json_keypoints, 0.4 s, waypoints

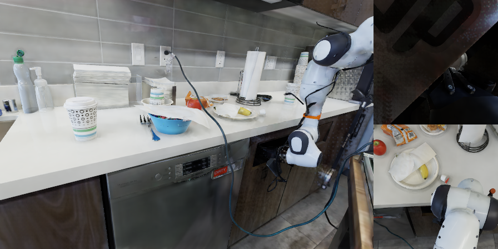R 529 -281 -230, 94 -16 -29, 33 63 71, 2. Camera 236 720 273, 58 -73 -36, -76 -64 7
{"arm": {"points": [415.5, -261.1, -195.0, 524.9, -287.5, -238.0, 532.1, -273.8, -222.5]}}

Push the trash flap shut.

{"arm": {"points": [418.8, -265.6, -188.8, 519.4, -311.2, -248.1, 543.9, -264.6, -197.7]}}
